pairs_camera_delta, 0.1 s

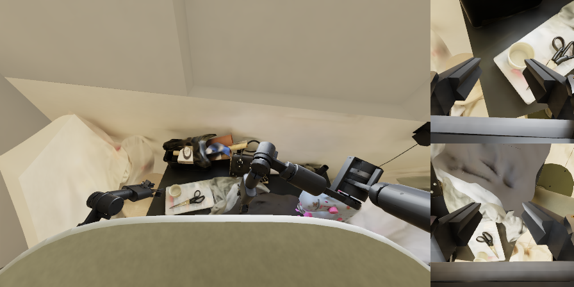R 126 289 734, -6 63 77, 2 77 -63, 55. L -331 256 840, 26 17 95, 89 34 -30, 58. Base. Camera 982, 0 -67 -75

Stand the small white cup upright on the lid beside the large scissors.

done
